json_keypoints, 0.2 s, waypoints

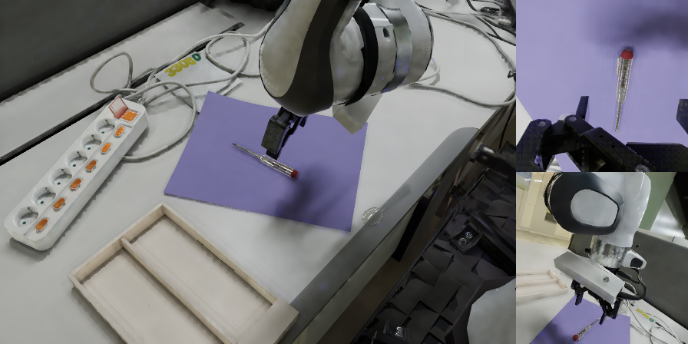R 425 -46 85, 18 3 -98, -20 98 0, 84. Camera 114 350 608, 44 -46 -77, -73 -69 0
{"arm": {"points": [402.7, -50.5, 203.2, 435.1, -97.3, 85.5, 414.4, 4.6, 85.2]}}

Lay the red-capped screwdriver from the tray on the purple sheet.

{"arm": {"points": [390.9, -52.4, 231.6, 420.4, -102.3, 113.5, 399.6, 3.8, 112.9]}}
